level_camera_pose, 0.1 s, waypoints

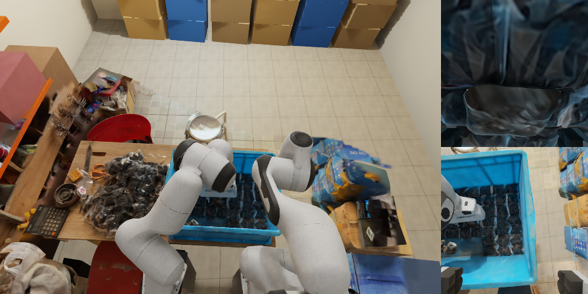R 253 903 422, -2 100 0, 99 2 -16, 78. L 21 1325 484, -2 86 -50, 100 1 -2, 78. Camera 1382, 2 85 53, 100 -3 0
R563726356498600500599502484078 L505831371498586450600501498078

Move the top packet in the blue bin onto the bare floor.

L505834372498586450600500496078
